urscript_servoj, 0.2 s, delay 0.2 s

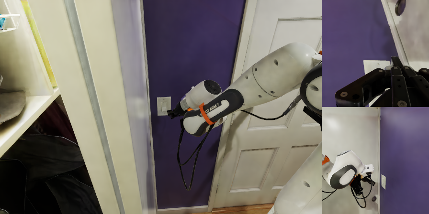R joints -5 -6 2 -146 1 183 14, 603 -37 74, 67 -4 -74, 24 96 16, 0. Camera 26 499 603, 67 -54 -51, -64 -77 -3
servoj([-0.0900, -0.1117, 0.0337, -2.5561, 0.0226, 3.1923, 0.2417])
rq_move(255)

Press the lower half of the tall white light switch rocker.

servoj([-0.1152, 0.0115, 0.0405, -2.5013, 0.0076, 3.3962, 0.3359])
rq_move(254)
